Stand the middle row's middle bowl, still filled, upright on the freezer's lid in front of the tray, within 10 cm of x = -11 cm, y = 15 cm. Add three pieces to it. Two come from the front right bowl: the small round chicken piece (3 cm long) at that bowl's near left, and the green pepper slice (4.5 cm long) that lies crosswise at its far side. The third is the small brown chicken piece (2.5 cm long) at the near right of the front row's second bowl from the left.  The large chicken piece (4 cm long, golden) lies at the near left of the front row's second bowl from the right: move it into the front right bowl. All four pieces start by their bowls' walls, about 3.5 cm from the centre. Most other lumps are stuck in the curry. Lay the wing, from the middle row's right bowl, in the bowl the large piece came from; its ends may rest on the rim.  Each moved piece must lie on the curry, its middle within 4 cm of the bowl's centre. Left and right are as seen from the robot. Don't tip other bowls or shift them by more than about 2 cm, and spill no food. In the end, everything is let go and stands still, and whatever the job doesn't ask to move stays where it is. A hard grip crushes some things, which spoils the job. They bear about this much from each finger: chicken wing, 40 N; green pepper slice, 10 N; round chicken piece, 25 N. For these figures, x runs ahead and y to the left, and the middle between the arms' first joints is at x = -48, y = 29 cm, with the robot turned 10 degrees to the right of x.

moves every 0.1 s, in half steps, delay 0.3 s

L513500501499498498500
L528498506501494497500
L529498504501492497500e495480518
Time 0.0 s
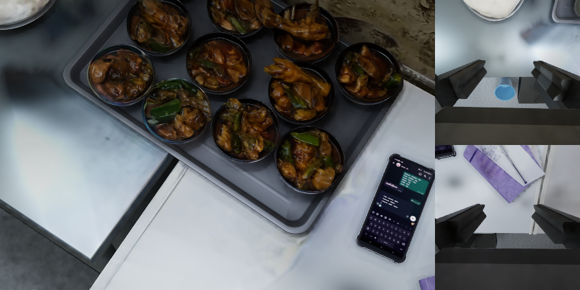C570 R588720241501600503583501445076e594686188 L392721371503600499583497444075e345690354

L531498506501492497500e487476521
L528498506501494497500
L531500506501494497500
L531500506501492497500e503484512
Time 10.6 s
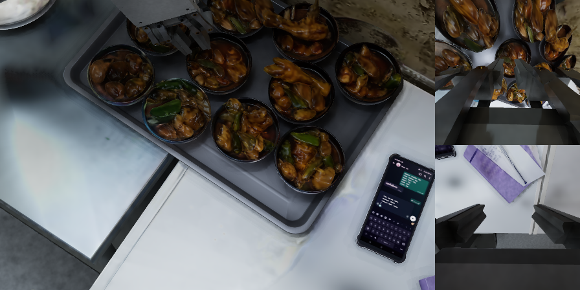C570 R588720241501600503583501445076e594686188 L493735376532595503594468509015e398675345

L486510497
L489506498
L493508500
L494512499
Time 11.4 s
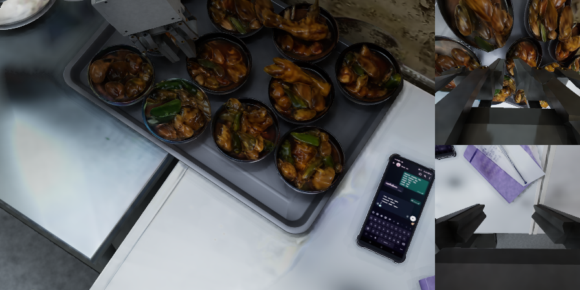C570 R588720241501600503583501445076e594686188 L488740375532595503594468510015e394680345

L497506499
L496506501
L497504499
L500504500
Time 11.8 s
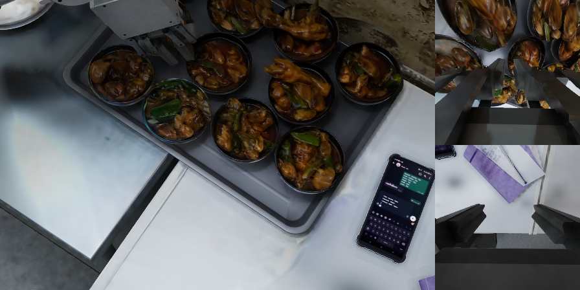C570 R588720241501600503583501445076e594686188 L487741375532595503594468510015e393681345

L502504499
L502504499
L500506500
L502504499
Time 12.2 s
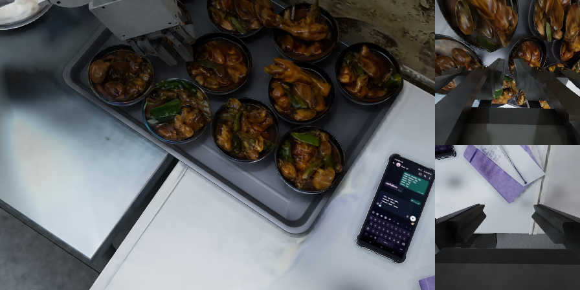C570 R588720241501600503583501445076e594686188 L487742375532595503594468510015e393681345

L502504499
L502504499
L502506499
L502506499
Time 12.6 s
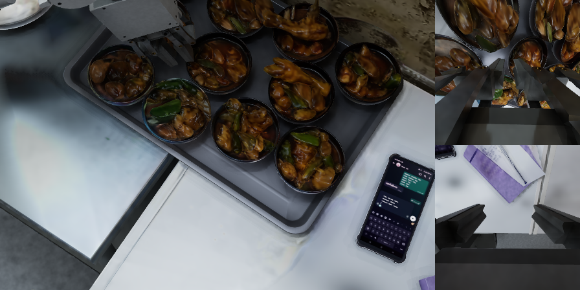C570 R588720241501600503583501445076e594686188 L487743375532595503594468510015e393682344

L500504500
L500504500
L502504499
hold
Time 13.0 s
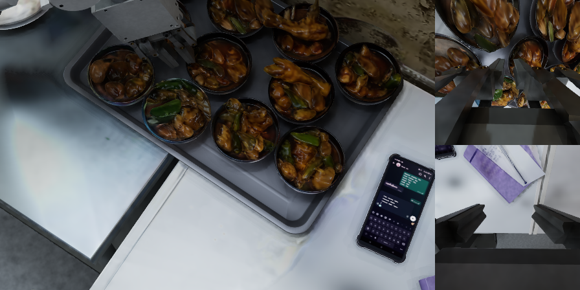C570 R588720241501600503583501445076e594686188 L487744375532595503594468510015e393682344

hold
hold
hold
L500502500
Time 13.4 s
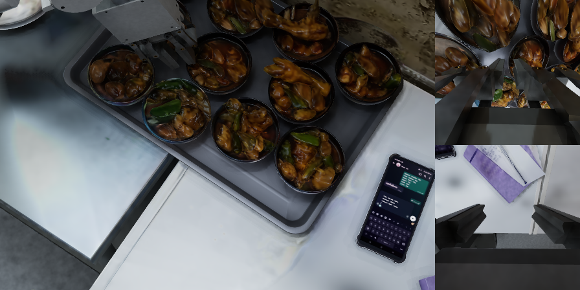C570 R588720241501600503583501445076e594686188 L488744375532595503594468510015e393682344

L500504500
L502504499
L501504502
L501504502
L502504499
L502506499
L502504499
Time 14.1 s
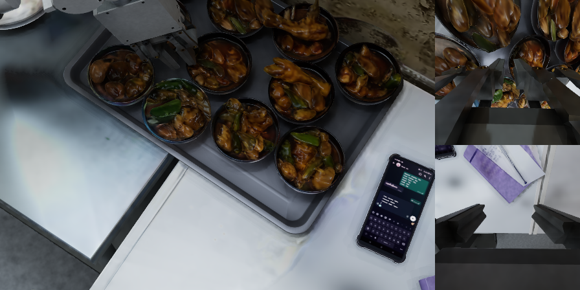C570 R588720241501600503583501445076e594686188 L488745375532595503594468510015e393682344

L500504500
L500506500
L500506500
hold
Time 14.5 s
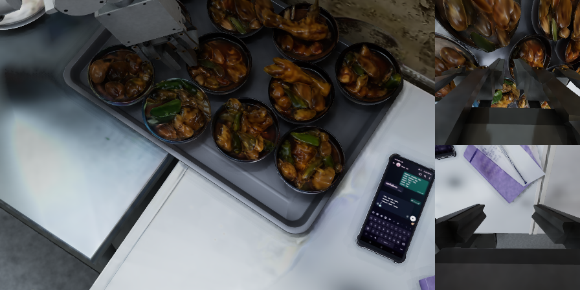C570 R588720241501600503583501445076e594686188 L488746374532595503594468510015e393682343

L502504499
L502504499
L501504502
L502504499
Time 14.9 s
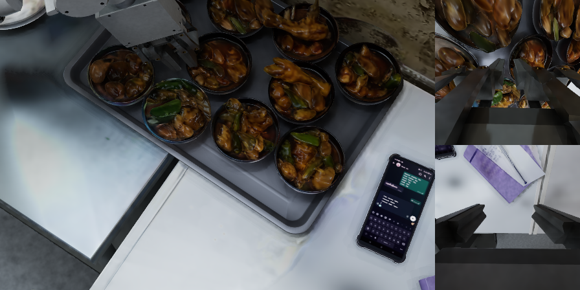C570 R588720241501600503583501445076e594686188 L488747374532595503594468510015e393682343

L502504499
L500506500
L500504500
L502504499
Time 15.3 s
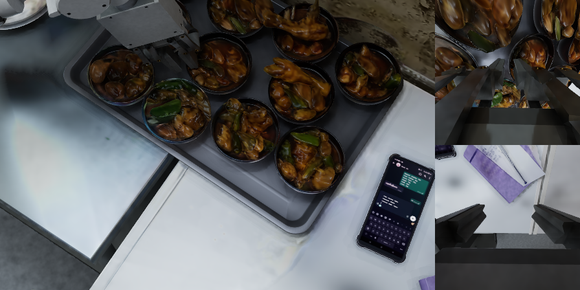C570 R588720241501600503583501445076e594686188 L489748374532595503594468510015e393683343

L503504501
L503504501
L500504500
L500504500
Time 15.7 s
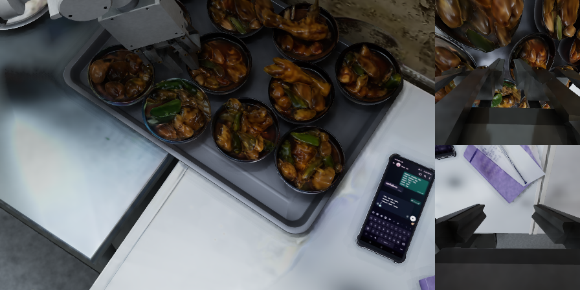C570 R588720241501600503583501445076e594686188 L489749374532595503594468510015e393683343

L500504500
L502504499
L502506499
L500500500
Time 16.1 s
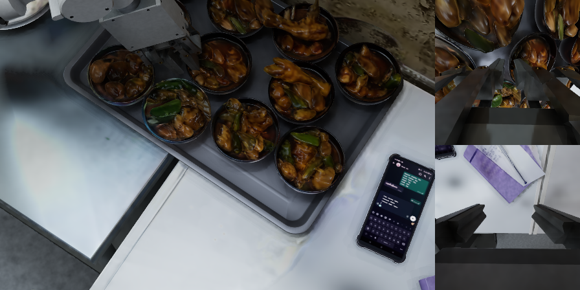C570 R588720241501600503583501445076e594686188 L489749374532595503594468510015e394683343

L500500500
hold
hold
L500500500500500500494
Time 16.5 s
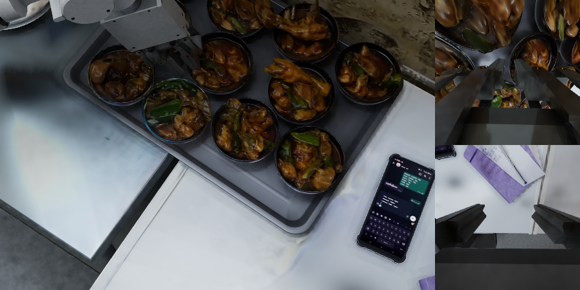C570 R588720241501600503583501445076e594686188 L489750374532595503594467510015e394683342

L500500500500500500494
L500502500500500500491
L500500500500500500493
L500500500500500500495
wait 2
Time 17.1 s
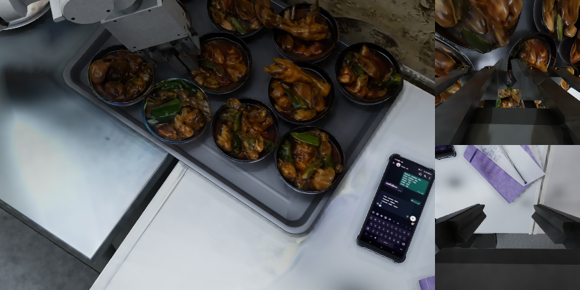C570 R588720241501600503583501445076e594686188 L490750375533594503594467510003e394683342

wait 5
L501480502
L501460502
L499450503
L501446502
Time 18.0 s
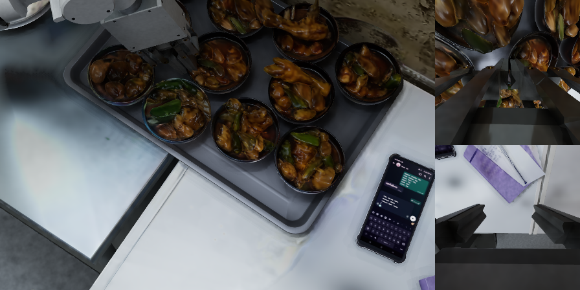C570 R588720241501600503583501445076e594686188 L488750374531595503594468510003e394682343

L501438502
L501430502
L502426484
L505424468
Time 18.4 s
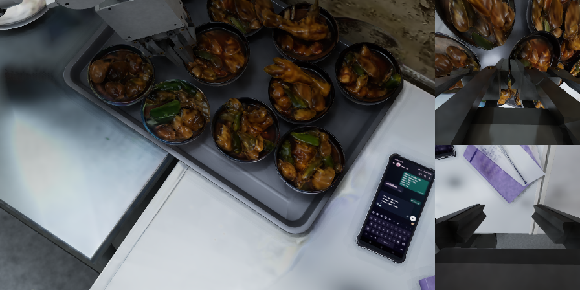C570 R588720241501600503583501445076e594686188 L488738374531595503595469510003e396679345

L503458469
L501490473
L501500473
L500502471
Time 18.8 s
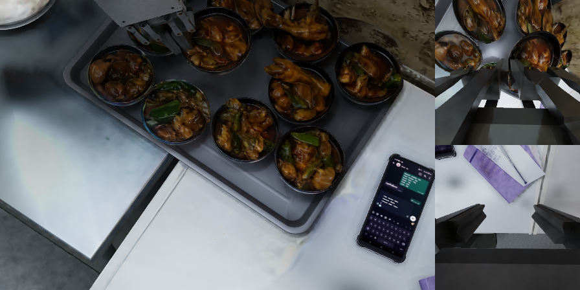C570 R588720241501600503583501445076e594686188 L490724370532595503594468510003e398676346

L500500471
L499500474
L499502481
L501502480
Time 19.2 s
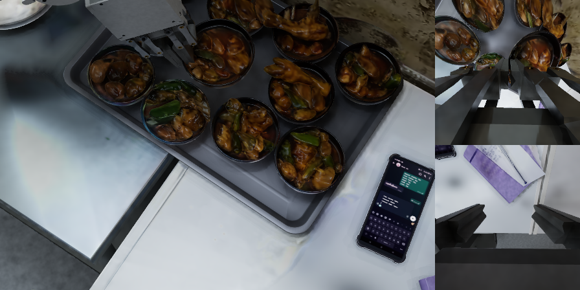C570 R588720241501600503583501445076e594686188 L489724363532595502594468510003e398677344

L502500474
L503500472
L501500473
L501500473
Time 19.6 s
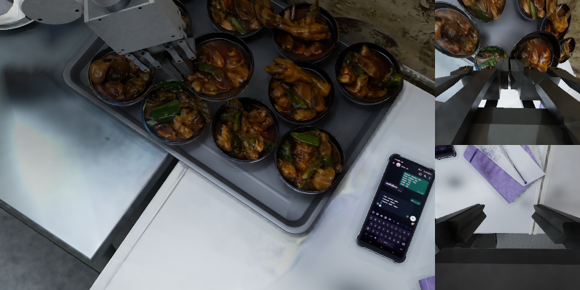C570 R588720241501600503583501445076e594686188 L489725358532595502594468510003e399679342

L501500473
L502500477
L502500477
L502500474e497500502
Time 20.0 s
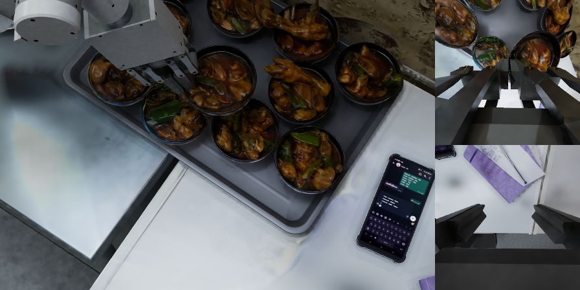C570 R588720241501600503583501445076e594686188 L490724353532595503594468510003e400681339

L501502473e495500503
L501500473
L501500473
L503500472
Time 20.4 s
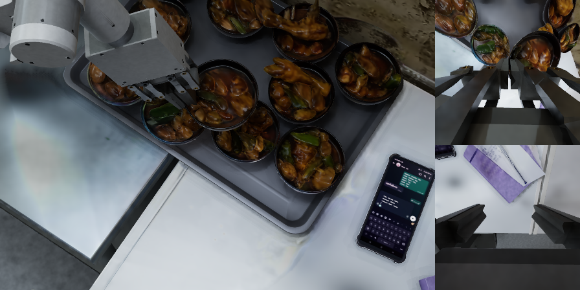C570 R588720241501600503583501445076e594686188 L490724347532595503594468510003e400681338

L503500479
L501500480
L501500476e498498504
L503500472e497496507
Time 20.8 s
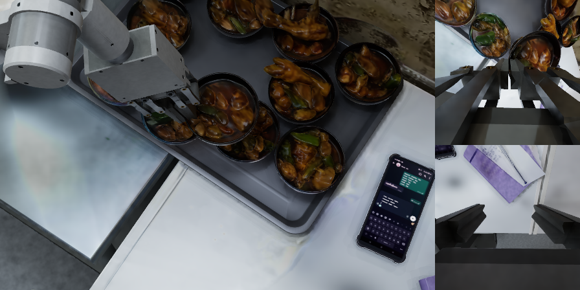C570 R588720241501600503583501445076e594686188 L490724342532595503594468510003e400682336

L501500473
L501500473
L503500472
L502500477
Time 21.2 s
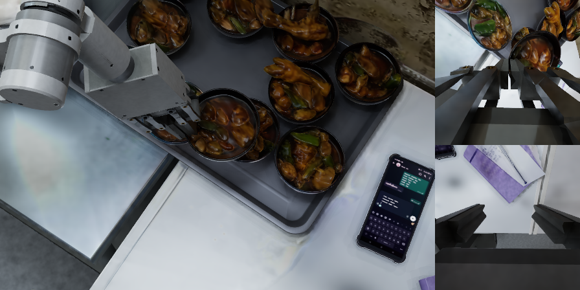C570 R588720241501600503583501445076e594686188 L490725336531595503594468510003e401683336

L500500478e499494506
L501500476e498494508
L502500474
L504500473
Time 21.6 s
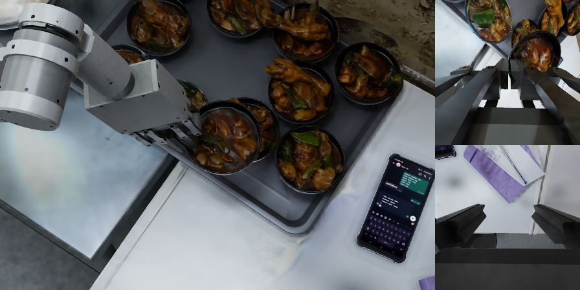C570 R588720241501600503583501445076e594686188 L491725330531595503594468510003e402683334

L503500472
L501500473e502494503
L502500477e499490510
L500502478
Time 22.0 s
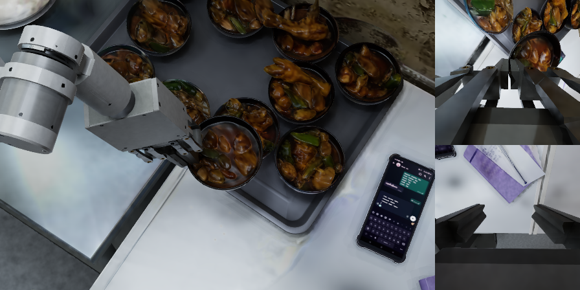C570 R588720241501600503583501445076e594686188 L491724325532595503594468510003e402683334

L502500474
L502502474
L502502474
L501502473e503492508
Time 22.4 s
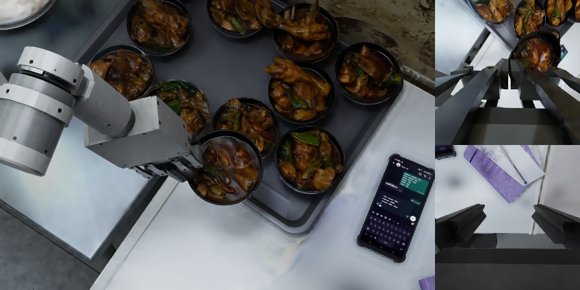C570 R588720241501600503583501445076e594686188 L491725320531595503594468510003e403682333

L503502472e502488511
L501502480
L502510484
L502518482
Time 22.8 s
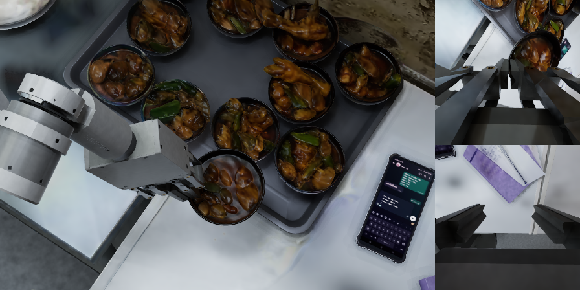C570 R588720241501600503583501445076e594686188 L491726313531595503595469510003e404682332

L502520482e496500505
L502522482e495496511
L502522484
L502520484
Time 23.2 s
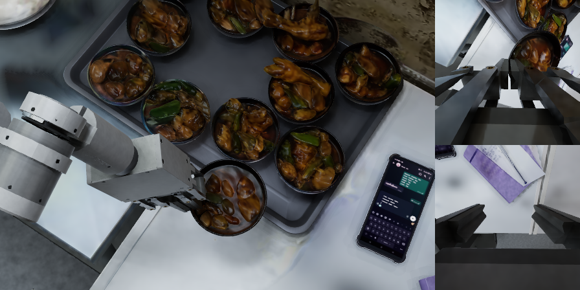C570 R588720241501600503583501445076e594686188 L492729310531595503594468510003e404682331

L501514490
L501516490
L502522492e495498511
L501524490e494496513
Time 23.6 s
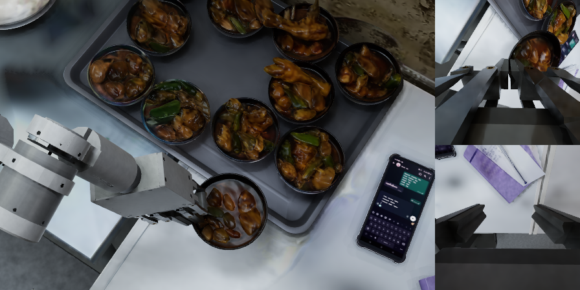C570 R588720241501600503583501445076e594686188 L492733307531595503594469510003e403682332

L499526491
L500522493
L501516494
L501516494
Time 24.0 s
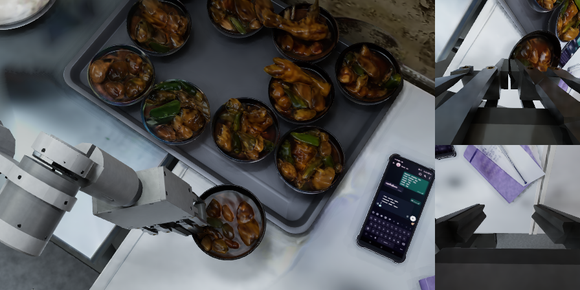C570 R588720241501600503583501445076e594686188 L493737305532595503594468510003e403683332

L501516494e497496509
L501514494e499492513
L499512498
L501510497
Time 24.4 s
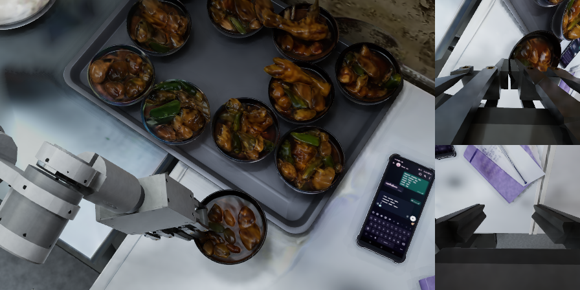C570 R588720241501600503583501445076e594686188 L492742303531595503594469510003e402684331

L501510494
L499510496
L501508497
L502506499e501490512
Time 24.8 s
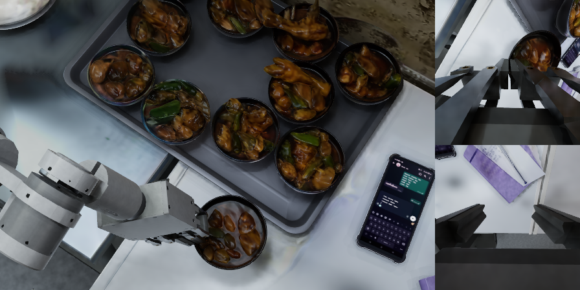C570 R588720241501600503583501445076e594686188 L493744303531595503594468510003e402684332

L501506497e502488513
L502506499
L502504499
L499504498
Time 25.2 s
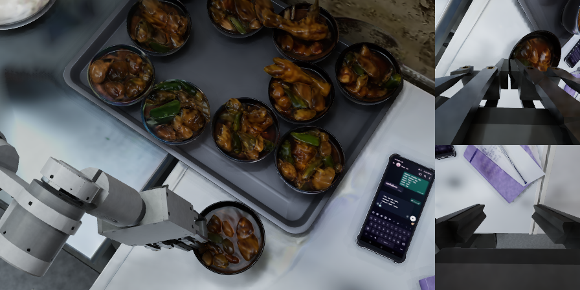C570 R588720241501600503583501445076e594686188 L492746301531595503595469510003e401683332

L501504497
L502504499
L502504499e501492509
L500504500e501490512
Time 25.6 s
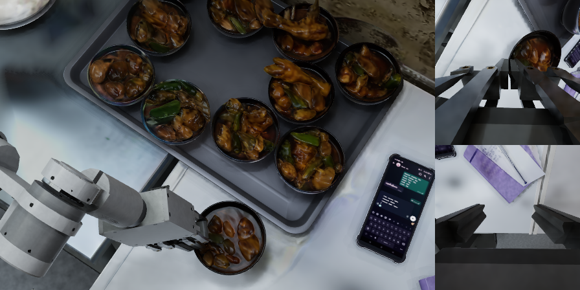C570 R588720241501600503583501445076e594686188 L493746302531595503594468510003e401683333

L500504500
L502504499
L501504497
L499504498
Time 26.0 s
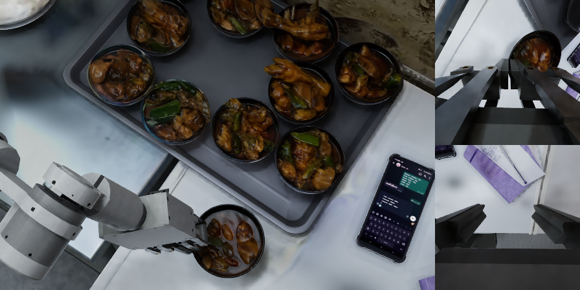C570 R588720241501600503583501445076e594686188 L492748301531595503594469510003e401682334

L500504500
L502504499
Le501490509
Le501490509
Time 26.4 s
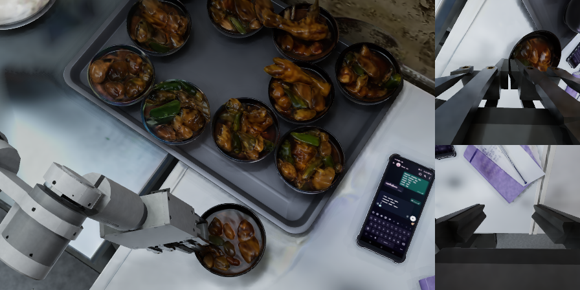C570 R588720241501600503583501445076e594686188 L493748301531595503594468510003e401682334

hold
hold
hold
hold
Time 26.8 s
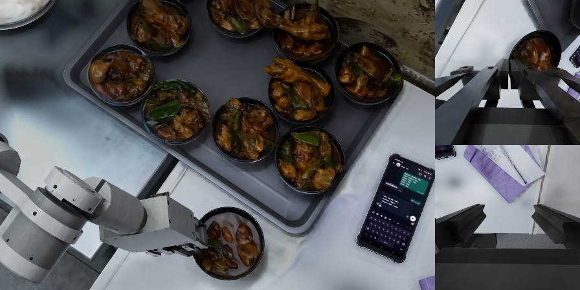C570 R588720241501600503583501445076e594686188 L492749300531595503595469510003e402682334

L500502500
L500504500
hold
L500504500
L500504500
L498504501
L500504500
L500506500
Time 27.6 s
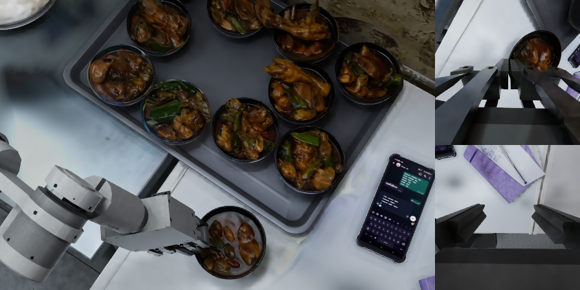C570 R588720241501600503583501445076e594686188 L493749301532595503594468510003e401682335

L500504500e499492510
L500504500e499492510
L498504501
L500504500
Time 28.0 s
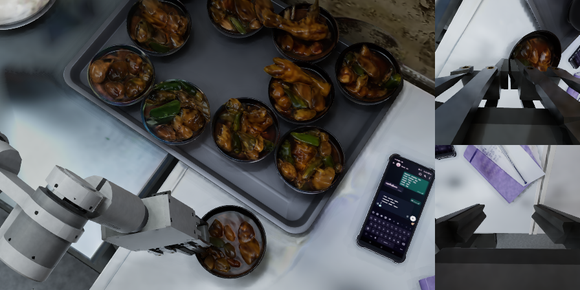C570 R588720241501600503583501445076e594686188 L493751301531595503594468510003e401682335

L500506500
L500500500
L500500500
hold
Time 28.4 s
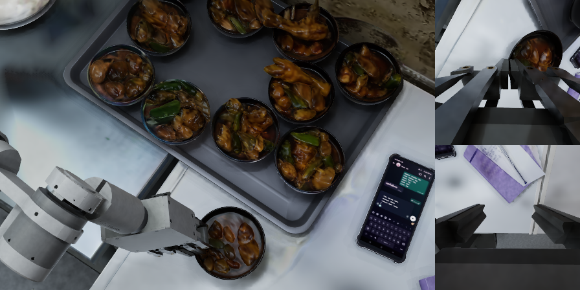C570 R588720241501600503583501445076e594686188 L493751300532595503594468510003e401681335

hold
L500502500500500500514
L500500500500500500514
L500500500500500500513
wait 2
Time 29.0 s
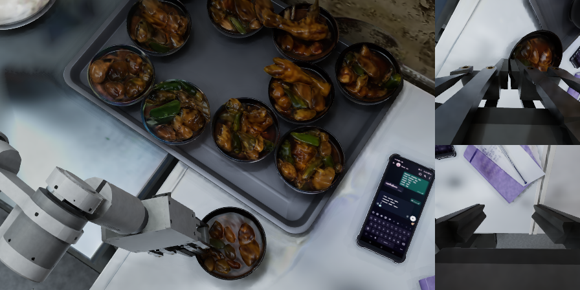C570 R588720241501600503583501445076e594686188 L493751301532595503594468510012e401681335

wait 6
L500472500
L498444501
L499426510500500500540
L499418517500500500540
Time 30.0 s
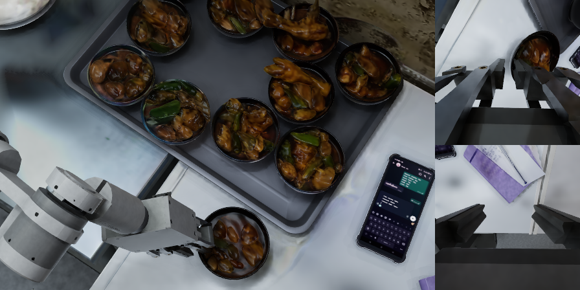C570 R588720241501600503583501445076e594686188 L492749301531595503594469510015e402680336

L499448524506504498540
L499480527511510498529
L497488528513512498518
L498494518509508499509
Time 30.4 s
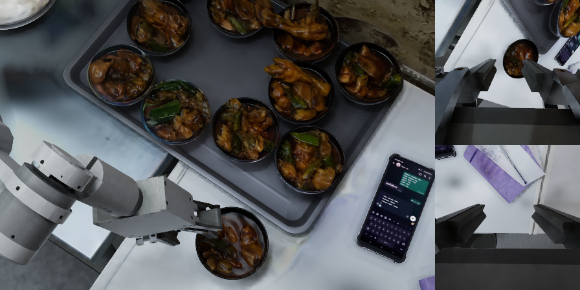C570 R588720241501600503583501445076e594686188 L493734304533594504594467508056e404674339

L499494517512512497500
L498492526521520496500
L499496520515514497500
L501496519511510498500
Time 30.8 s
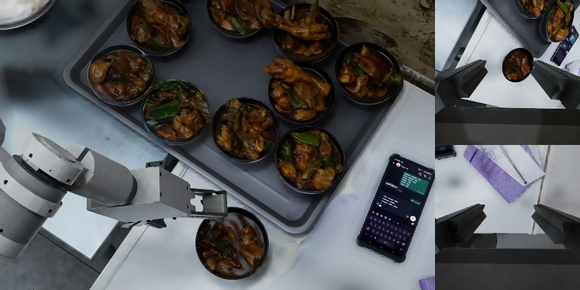C570 R588720241501600503583501445076e594686188 L492733308534594509594466497072e404672342

L499492524515514497500
L497492528515514497500
L499494520511510498500
L500494522511510498500
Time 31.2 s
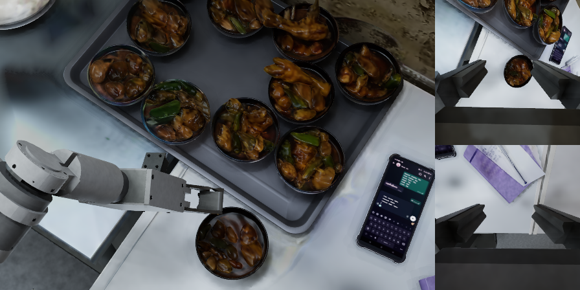C570 R588720241501600503583501445076e594686188 L492732313538591516592465482072e402671345

L499494527513512498500
L497494528515514497500
L497494524512512497500e485504510
L497494524511510498500
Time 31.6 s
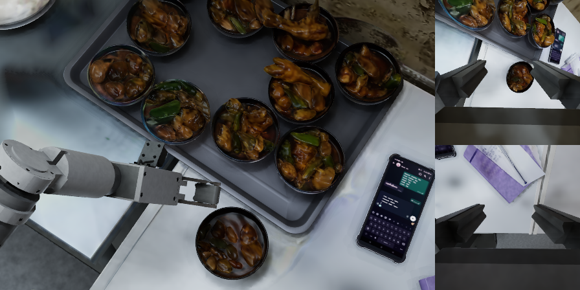C570 R588720241501600503583501445076e594686188 L491731318541589521589466471072e400669348

L498494526513512498500
L497494528515514497500
L497494524512512497500
L498496526512512497500
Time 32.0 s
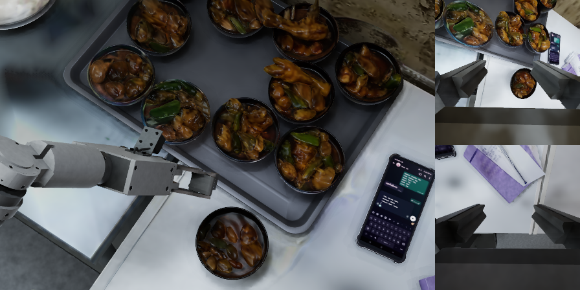C570 R588720241501600503583501445076e594686188 L491729324545586525585468459072e397669351

L497496528515514497500
L494496528515514497500
L495498518511510498500e482510505
L498500518515514497500e479512504
